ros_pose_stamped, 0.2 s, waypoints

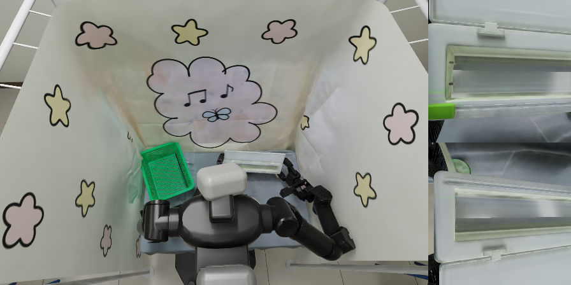R 386 -380 141, 86 43 -29, 34 -4 94, 89. L 427 -67 138, 85 -43 -32, -34 3 -94, 89. Camera -134 39 1447, 45 -3 -89, -4 -100 1
right_pose: {position: {x: 0.3863, y: -0.3804, z: 0.1412}, orientation: {x: 0.484, y: 0.642, z: 0.533, w: 0.265}}
right_gripper: {position: 0.0892}
left_pose: {position: {x: 0.4267, y: -0.0666, z: 0.1376}, orientation: {x: -0.468, y: 0.664, z: -0.515, w: 0.273}}
left_gripper: {position: 0.0891}

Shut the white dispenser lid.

right_pose: {position: {x: 0.3852, y: -0.3879, z: 0.1384}, orientation: {x: 0.428, y: 0.613, z: 0.572, w: 0.336}}
right_gripper: {position: 0.0647}
left_pose: {position: {x: 0.4263, y: -0.0730, z: 0.1361}, orientation: {x: -0.412, y: 0.627, z: -0.569, w: 0.337}}
left_gripper: {position: 0.0642}
